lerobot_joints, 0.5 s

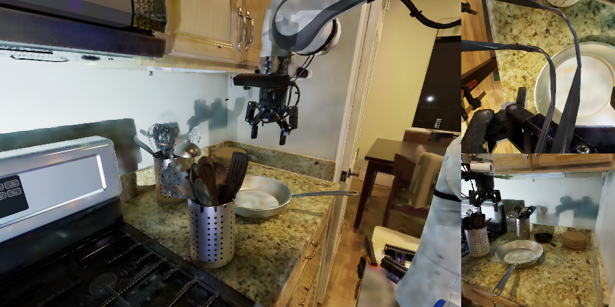R joints -2 -24 2 -139 5 116 90, 423 21 286, 1 6 -100, 100 -4 1, 88. Camera 120 567 452, 59 -74 -31, -78 -63 2
{"j1.pos": -1.8, "j2.pos": -24.1, "j3.pos": 2.4, "j4.pos": -138.6, "j5.pos": 5.3, "j6.pos": 115.6, "j7.pos": 90.4, "grip.pos": 100}

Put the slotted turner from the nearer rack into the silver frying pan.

{"j1.pos": -2.2, "j2.pos": -16.0, "j3.pos": 10.4, "j4.pos": -125.6, "j5.pos": 2.3, "j6.pos": 104.5, "j7.pos": 111.2, "grip.pos": 100}
